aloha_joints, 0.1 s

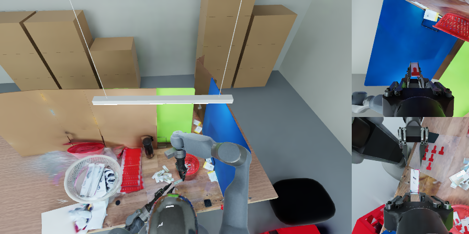R joints 54 82 -101 77 51 -13 -80, 404 -35 203, -38 -11 -92, 76 53 -38, 21. L joints 86 -62 -13 -105 132 24 -40, 355 31 201, 64 -69 33, 76 53 -37, 34. Camera -73 -11 1296, 68 3 -73, 4 -100 0
[1.507, -1.086, -0.224, -1.836, 2.309, 0.412, -0.692, 0.33, 0.939, 1.436, -1.754, 1.343, 0.882, -0.235, -1.400, 0.20]

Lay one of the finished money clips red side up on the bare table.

[1.486, -1.100, -0.213, -1.824, 2.308, 0.402, -0.690, 0.33, 0.939, 1.436, -1.754, 1.343, 0.882, -0.235, -1.400, 0.00]
